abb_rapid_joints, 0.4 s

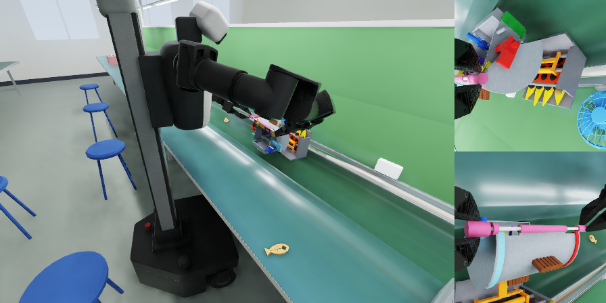R joints -84 -62 100 -101 -44 7 55, 408 -123 193, -12 71 -70, 99 17 0, 19. L joints -20 89 -70 -145 167 -20 -20, 354 139 202, 73 -59 -35, 47 7 88, 15. Camera -78 -940 647, 23 83 -51, 96 -27 0
T_ROB_R: MoveAbsJ [-84.0,-62.0,100.1,-101.5,-44.5,6.6,55.5], vmax, fine, tool0;
T_ROB_R: g_MoveTo 19.4;
T_ROB_L: MoveAbsJ [-19.9,89.1,-70.5,-144.5,167.1,-20.2,-20.0], vmax, fine, tool0;
T_ROB_L: g_MoveTo 15.1;

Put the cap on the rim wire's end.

T_ROB_R: MoveAbsJ [-83.9,-61.6,100.0,-101.7,-44.8,6.4,55.3], vmax, fine, tool0;
T_ROB_R: g_MoveTo 6.6;
T_ROB_L: MoveAbsJ [-19.8,89.1,-70.5,-144.5,167.1,-20.1,-20.0], vmax, fine, tool0;
T_ROB_L: g_MoveTo 11.5;
